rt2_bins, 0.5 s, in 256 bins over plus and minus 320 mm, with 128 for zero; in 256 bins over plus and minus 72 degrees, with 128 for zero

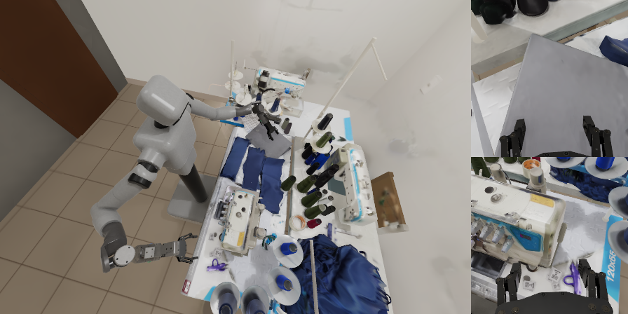R 261 -435 334, 76 30 -57, 37 -93 1, 72. L 564 438 91, 66 -30 -69, -41 -91 0, 72. Camera 434 -430 1129, -11 50 -86, 98 22 0

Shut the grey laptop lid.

0 128 128 128 128 128 128 0 129 129 122 128 128 128 0
